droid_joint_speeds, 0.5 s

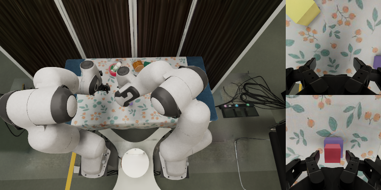R joints 24 12 16 -142 -7 153 79, 361 65 80, 1 0 -100, -98 -21 -1, 61. L joints -18 -9 20 -161 7 153 -62, 373 251 112, 0 0 -100, 21 -98 0, 85. Camera -164 -49 1144, 46 1 -89, 2 -100 1

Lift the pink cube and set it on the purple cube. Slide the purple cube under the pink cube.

[-0.04, -0.32, 0.07, -0.02, 0.21, -0.28, -0.15, 0.00, 0.00, 0.00, 0.00, 0.00, 0.00, 0.00, 0.00, 0.00]
